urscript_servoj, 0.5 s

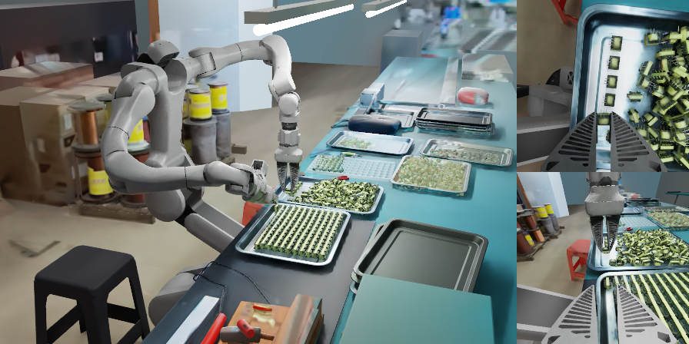R joints -74 -56 -22 -109 26 -17 67, 410 -51 71, 0 84 -54, 100 -1 0, 35. L joints -22 44 119 -120 116 -67 26, 417 154 39, 1 0 -100, 99 10 1, 22. Camera 945 -1674 800, -31 88 -34, 94 34 0
servoj([-1.2894, -0.9830, -0.3794, -1.9061, 0.4457, -0.3012, 1.1777]) # right
rq_move(181) # right
servoj([-0.3924, 0.7600, 2.0767, -2.0911, 2.0211, -1.1611, 0.4508]) # left
rq_move(208) # left

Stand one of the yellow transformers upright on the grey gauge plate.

rq_move(180) # right
servoj([-0.4459, 0.7409, 2.1528, -2.1253, 2.1268, -1.0759, 0.5368]) # left
rq_move(219) # left
